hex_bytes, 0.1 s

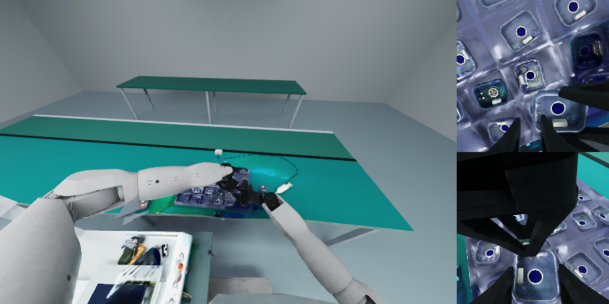R 39 680 370, -80 38 46, 50 0 87, 38. L 4 671 379, 10 99 14, 87 -2 -49, 18. Base. Camera 777, 0 70 72, 100 0 0

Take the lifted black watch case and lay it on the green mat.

79D86675A763800842A317FD7737DC81E80E7CECD7800800800
